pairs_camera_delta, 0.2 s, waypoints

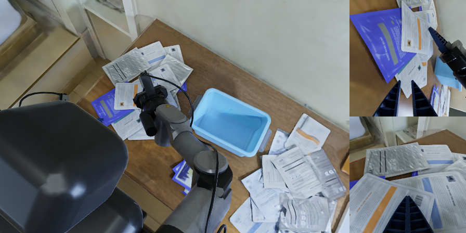R -110 -110 1111, -31 -50 81, 91 -39 12, 0. L -274 18 1047, 76 -19 63, 55 -34 -76, 17. Camera 1041, 0 -36 -93

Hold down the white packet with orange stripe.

R: rotation rx=+0.0 ry=+0.1 rz=+0.0 | L: position x=-12 y=+1 z=+12 rotation rx=-10.7 ry=-3.7 rz=-5.0 grip=+1
